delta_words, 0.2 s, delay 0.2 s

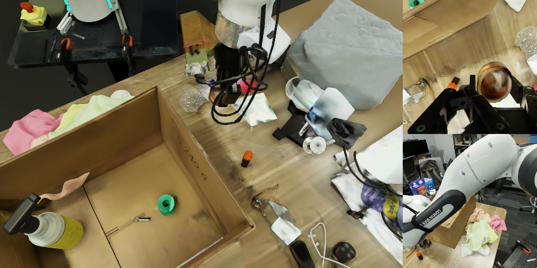R 47 498 360, -12 99 -7, -11 6 99, 46. Camera 739, 0 89 46, 100 0 0

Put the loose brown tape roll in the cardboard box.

R left 50 up 102 near 77 tipnear 2 cw 19 tipright 3 close 40
